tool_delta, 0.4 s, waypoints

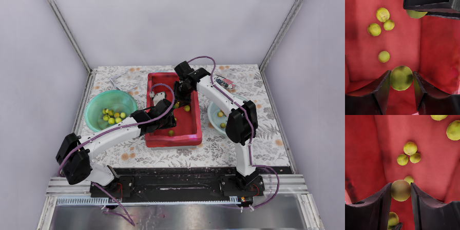R 14 793 528, -34 91 25, 94 35 0, 31. L -14 790 424, 29 73 61, 93 -37 1, 35. Camera 956, -1 86 50, 100 1 0

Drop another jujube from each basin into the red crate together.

R501492501503501500487 L500499502501503499488
